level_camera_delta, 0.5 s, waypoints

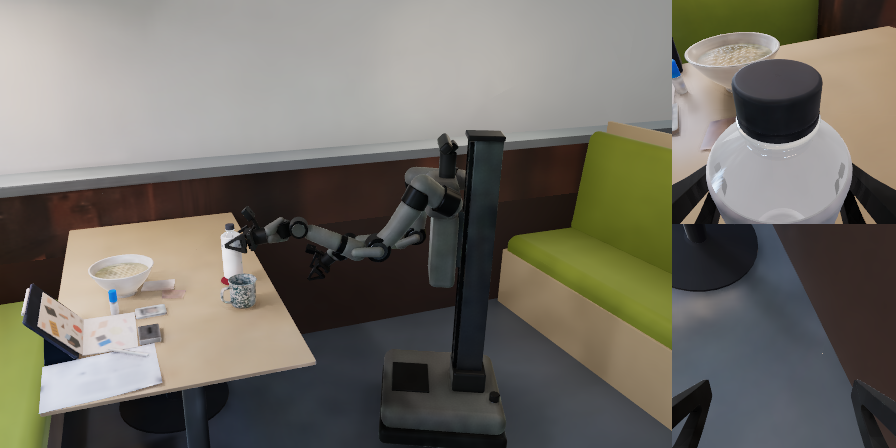R -111 1112 2416, -70 69 20, 6 -22 97, 89. L -367 762 1901, -97 22 4, 5 3 100, 65. Base. Camera 910, 0 34 94, 100 0 0

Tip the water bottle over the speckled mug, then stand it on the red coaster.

R500500500500500500501 L500498504501501501459 B500500500
